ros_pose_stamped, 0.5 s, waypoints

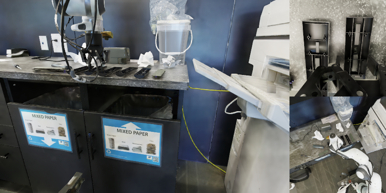R 746 123 9, 0 1 -100, 5 -100 -1, 58. Camera 26 -262 149, 92 19 -33, 20 -98 1
pose: {position: {x: 0.7462, y: 0.1228, z: 0.0086}, orientation: {x: -1.000, y: -0.027, z: 0.001, w: 0.004}}
gripper: {position: 0.0584}

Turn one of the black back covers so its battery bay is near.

pose: {position: {x: 0.7449, y: 0.1219, z: 0.0036}, orientation: {x: -1.000, y: -0.028, z: 0.000, w: 0.001}}
gripper: {position: 0.0588}
